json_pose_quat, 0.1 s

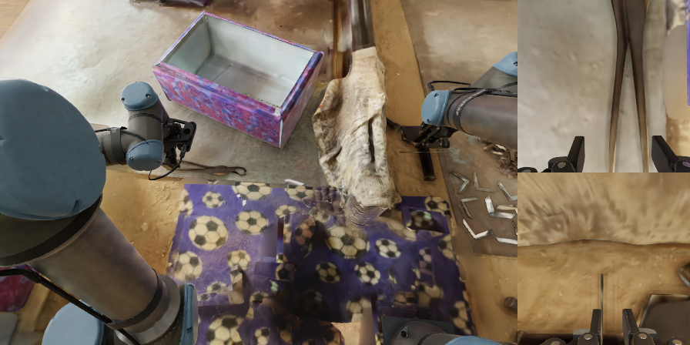R 584 -435 60, -2 26 -97, 100 4 -1, 21. L 491 335 44, 4 0 -100, -100 8 -4, 60. Camera 73 3 806, 44 8 -89, 9 -100 -4
{"right": {"position": [0.584, -0.435, 0.060], "rotation": [0.095, -0.686, -0.716, -0.088], "gripper": 0.021}, "left": {"position": [0.491, 0.335, 0.044], "rotation": [0.015, -0.679, 0.733, -0.015], "gripper": 0.060}}

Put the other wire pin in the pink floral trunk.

{"right": {"position": [0.574, -0.443, 0.045], "rotation": [0.097, -0.684, -0.717, -0.092]}}
